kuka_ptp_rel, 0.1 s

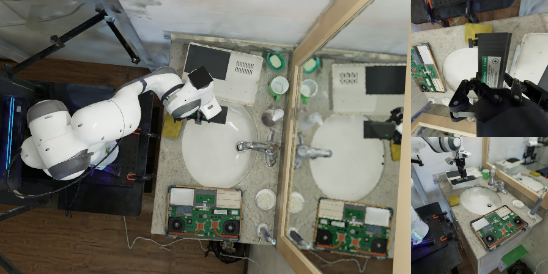R joints -48 2 76 -134 -15 129 42, 442 197 146, 0 -18 -98, 9 98 -18, 74. Camera 475 24 1512, 0 5 -100, 100 8 0

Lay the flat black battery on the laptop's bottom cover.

PTP_REL {A1 5.06, A2 1.66, A3 -3.80, A4 2.12, A5 -0.71, A6 -0.59, A7 1.25}
GRIP(33.1)
